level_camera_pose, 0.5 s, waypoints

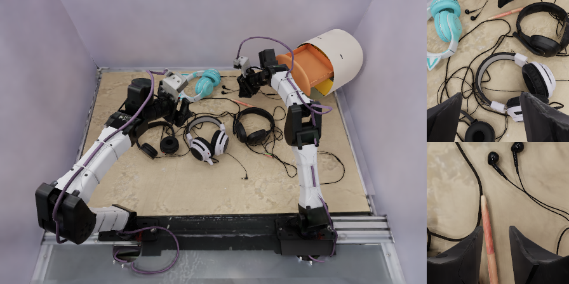R 126 893 734, -64 69 34, 51 4 86, 29. L -97 699 509, 63 43 64, 72 0 -70, 63. Camera 954, 0 88 48, 100 0 0
R532723434436569534551504586029 L476675377563543564572500430063

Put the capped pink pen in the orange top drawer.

R531726431432568527546510588028 L476675377563544564572499430063
